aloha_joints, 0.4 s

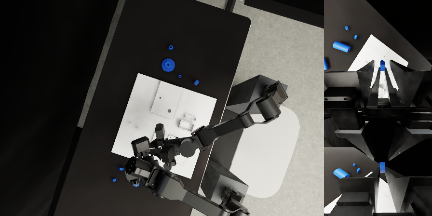R joints 51 123 78 35 20 -19, 429 181 169, 85 51 -16, 53 -76 37, 9. L joints -5 103 96 -54 2 -44, 445 204 192, 48 -8 -88, 53 -77 36, 36. Camera 414 40 1196, 2 -4 -100, -93 -38 0
[-0.083, 1.805, 1.683, -0.946, 0.040, -0.765, 0.41, 0.886, 2.140, 1.359, 0.608, 0.342, -0.329, 0.11]

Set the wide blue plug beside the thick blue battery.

[-0.087, 1.809, 1.656, -0.912, 0.041, -0.768, 0.43, 0.886, 2.140, 1.359, 0.608, 0.342, -0.329, 0.01]
